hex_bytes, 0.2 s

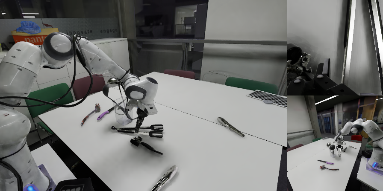R -68 604 811, -29 96 5, 20 1 98, 78. Camera 643, -2 42 91, 100 5 0

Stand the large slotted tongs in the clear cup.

8028088348008008001BA
